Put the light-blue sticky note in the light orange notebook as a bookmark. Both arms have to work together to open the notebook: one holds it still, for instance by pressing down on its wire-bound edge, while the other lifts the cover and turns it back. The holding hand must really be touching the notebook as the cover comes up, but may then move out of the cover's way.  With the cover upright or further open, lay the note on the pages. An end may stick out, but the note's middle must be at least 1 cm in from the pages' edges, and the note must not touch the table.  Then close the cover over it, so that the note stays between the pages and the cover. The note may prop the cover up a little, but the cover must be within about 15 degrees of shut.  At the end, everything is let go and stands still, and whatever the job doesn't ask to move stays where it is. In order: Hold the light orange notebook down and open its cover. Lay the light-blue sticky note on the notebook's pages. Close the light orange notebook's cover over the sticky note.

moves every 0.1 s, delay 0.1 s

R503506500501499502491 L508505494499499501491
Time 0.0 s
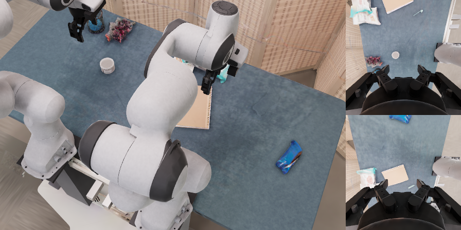C559 R534743425499600501456501410085e482659319 L423741481500600504456504410085e369660372

R506512500501498505491 L517510487498498502491
R510520500502497508479 L527517480497496504478
R511528500503496511485 L535523473495495505485
R510531500502496511489 L535525473495494505488
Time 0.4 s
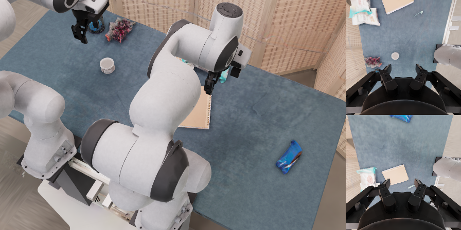C559 R536745425495600504458501409062e483658320 L428743478498600503458502409063e370660373

R509533501502495511481 L536527473494494505481
R508533502502495512483 L536528473494493505483
R508533503503495512487 L537529473494493505486
R505526503502496510500 L529523480495495504500
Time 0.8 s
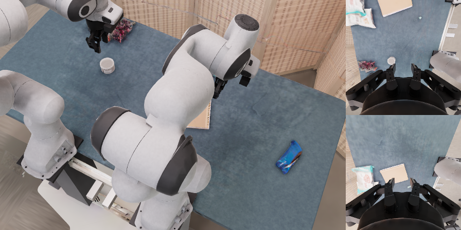C559 R540753424484599506461499408044e488656324 L438749470493600499463496407044e373658376

R505527503502496509482 L531523480495495504483
R504528504502495510482 L533523480495494504483
R505531504503495511486 L539525477495493504483
R504526504502496509500 L533521482496495503493
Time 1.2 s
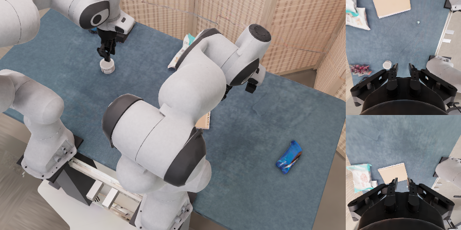C559 R542760424475597507465498406026e493654329 L445755463489599495467491406026e376656380

R506527503502496509482 L534522481495495503482
R506528504502495510482 L536524480495494504482
R506530505503495511487 L539526477494493504485
R506524505502496509500 L533522482495495504495
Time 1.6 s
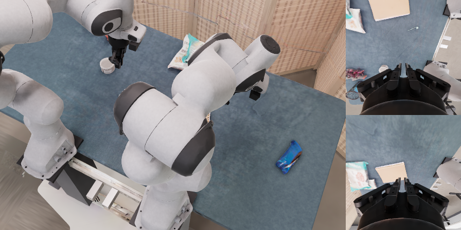C559 R543766424467594509469498405008e498652335 L453760457486599492471488405008e381654386

R507526506501496509492 L535524481495495504492
R507527506501495509491 L536526480494494504492
R507530506502495510494 L540529477494493504492
R506526505501496508500 L533524481495494503500
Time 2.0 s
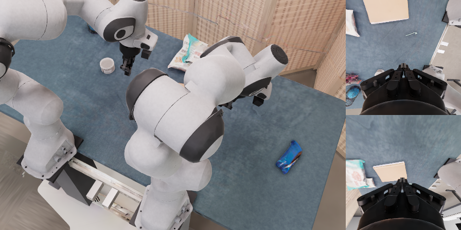C559 R544773424458590511472499404002e503652342 L461766452482598488476483404001e387652393

R506528504501496509500 L534526480494494504500
R505529505501495510500 L536528479494494504500
R504531505502495511499 L539531476494493505499
R503525503500495509499 L533526480495494504499
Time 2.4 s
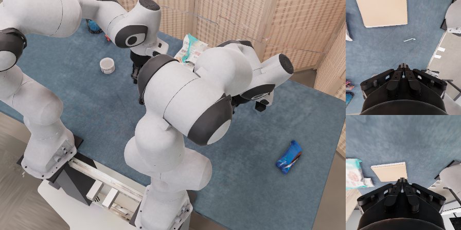C559 R545780425451586512476500403002e508652352 L469772447479596483481479404001e394652401

R502527503500495510499 L534528480494494504499
R500527504501495511499 L534530481494494504499
R499530504502494512499 L537534480495494505499
R500525503501495509499 L530529484496495505499
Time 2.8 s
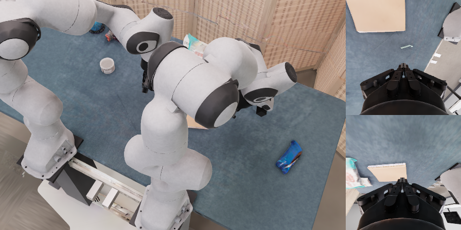C559 R545786425444582512479500402002e512653362 L477779441477595478487474404001e401653410

R500527502500495510499 L531532483496496505499
R498528502501495511499 L532534484495495505499
R497530503502495512499 L535538482495494506499
R499525501501496510499 L529532486496496505499
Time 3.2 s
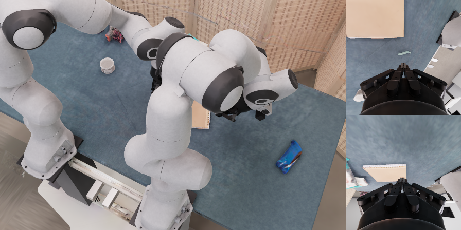C559 R544793426437577510484500401002e516657372 L484786436474593473492470405001e409656420

R499525501501497508499 L528534487497497504499
R498523502501498507499 L525533490498497503499
R496521503501498506499 L523531491498497503499
R495518503501498506499 L520529492499498502499
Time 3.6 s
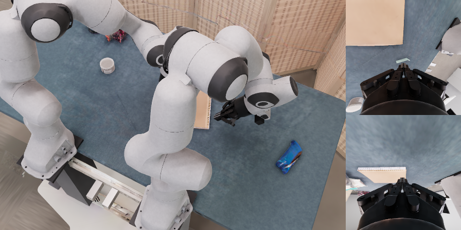C559 R543800425433574509486500401002e520660380 L490794433472591470495467406001e417660428

R496514503501498505499 L516523494
R496512503501499505499 L513521497
R497510503500500504499 L511518498
R497509502500500504499 L510517500
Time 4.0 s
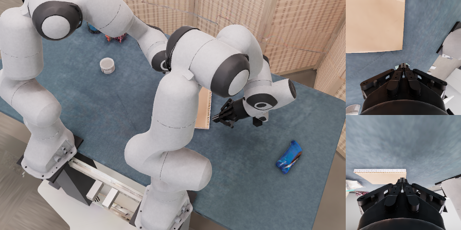C559 R542803426432573509487500401002e521662384 L493799431472591469496466406001e421664431

R497509502500500503499 L509517500
R497509502501500503499 L509517500
R496509502 L508517499
R497510502 L508517499
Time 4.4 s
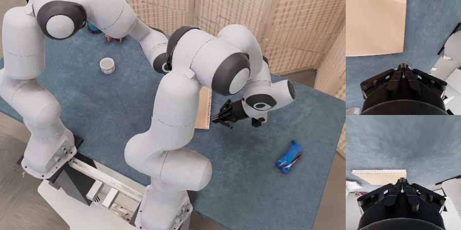C559 R541804426431572508487500401002e521663385 L494802431472591469496466406001e423665433

R498509502 L507514499
R499507502 L506512500
R500506502 L505509501
R500506502 L504508501
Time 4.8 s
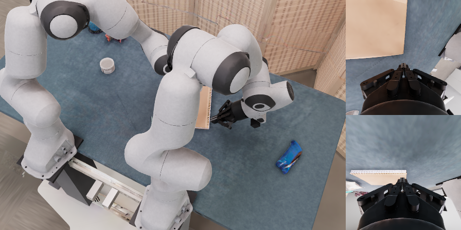C559 R541805426431572509488500401002e522664386 L495803430472591469496466406001e424666434

R500505501 L504507501
R500504500 L504507501
L504507500
L503505500
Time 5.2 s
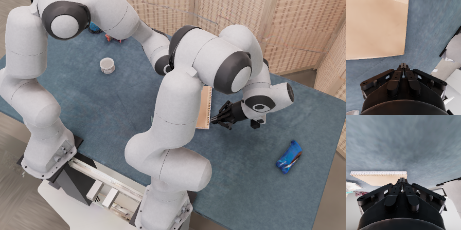C559 R541807426430571509487500401002e523665387 L496804431472591469496467406001e425667434

R499498501 L502503500
R499497501
R499497500
R499498500
